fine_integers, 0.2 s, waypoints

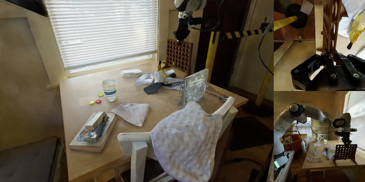R 728 -259 230, 17 -6 -98, 33 94 0, 15. Camera 167 734 441, 64 -61 -47, -71 -70 -6
72757,-25899,23023,4937,29258,-475,1494

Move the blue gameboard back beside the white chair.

72411,-25955,27074,5056,29327,-523,0
